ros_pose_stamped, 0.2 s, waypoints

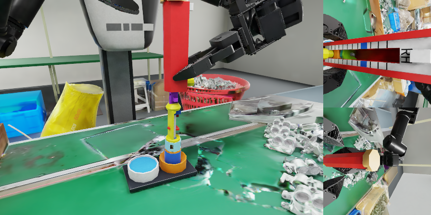R 388 -72 419, 31 85 -42, 94 -34 0, 63. L 415 10 273, -31 -83 -47, -94 35 0, 47. Camera 835 -222 366, -85 39 -34, 42 91 -2
right_pose: {position: {x: 0.3878, y: -0.0718, z: 0.4186}, orientation: {x: -0.688, y: -0.486, z: -0.440, w: 0.309}}
right_gripper: {position: 0.0625}
left_pose: {position: {x: 0.4154, y: 0.0099, z: 0.2732}, orientation: {x: 0.488, y: -0.704, z: 0.296, w: 0.423}}
left_gripper: {position: 0.0469}

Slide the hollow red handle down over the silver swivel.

right_pose: {position: {x: 0.3879, y: -0.0719, z: 0.4186}, orientation: {x: -0.689, y: -0.486, z: -0.440, w: 0.309}}
right_gripper: {position: 0.0629}
left_pose: {position: {x: 0.4146, y: 0.0100, z: 0.2677}, orientation: {x: 0.488, y: -0.703, z: 0.296, w: 0.423}}
left_gripper: {position: 0.0313}
